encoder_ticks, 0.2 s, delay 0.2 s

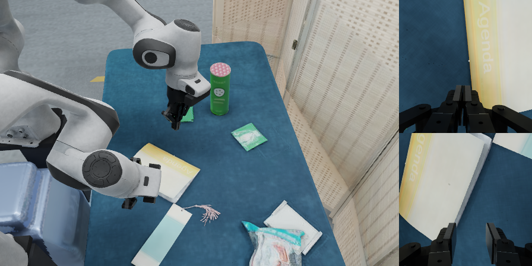R joints 57 -7 -39 -159 51 156 -61, 373 -90 120, 5 42 -90, -21 -88 -43, 30. L joints -1 12 -10 -130 -14 135 -3, 490 123 125, -15 -17 -97, -66 -72 23, 2. Camera 506 -583 932, 5 63 -77, 100 -9 0
2699,1966,1602,238,2630,3826,1348,30,2032,2190,1940,569,1894,3584,2015,2

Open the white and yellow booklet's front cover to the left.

2726,2044,1590,282,2759,3783,1188,30,2026,2239,1939,606,1882,3594,1983,2
